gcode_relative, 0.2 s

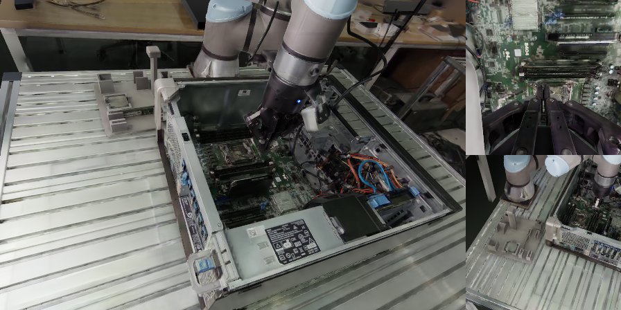R 393 -41 107, 0 -1 -100, -3 -100 0, 0. Camera 699 -318 486, -56 38 -73, 36 91 20

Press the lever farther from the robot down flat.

G91 G1 X-1.6 Y-9.3 Z-5.8 A0.0 B0.0 C0.0 S0.0
